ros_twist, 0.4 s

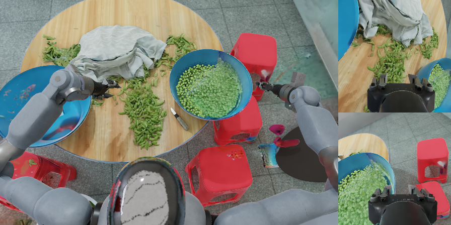R 668 -456 165, 65 26 -71, 5 -95 -29, 45. L 545 219 221, 42 -37 -83, 48 -68 55, 56. Camera -28 -30 1206, 44 1 -90, 6 -100 2

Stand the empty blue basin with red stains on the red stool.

right_twist: {linear: {x: 0.007, y: -0.015, z: 0.014}, angular: {x: 0.01, y: -0.05, z: -0.01}}
right_gripper: {position: 0.046}
left_twist: {linear: {x: -0.060, y: 0.128, z: 0.016}, angular: {x: -0.09, y: -0.01, z: 0.27}}
left_gripper: {position: 0.057}
